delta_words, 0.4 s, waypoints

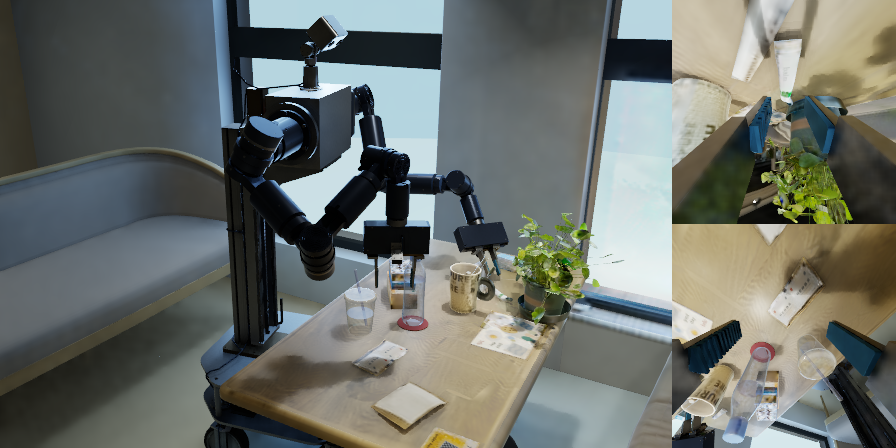R 147 689 1458, -1 100 0, -100 -1 0, 83. L 497 832 1839, 22 70 -68, 95 0 31, 31. Base. Camera 899, 0 34 94, 100 0 0

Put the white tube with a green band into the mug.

R right 0 tipaway 0 open 1 L right 1 down 3 away 1 tipaway 0 close 1 B500500500
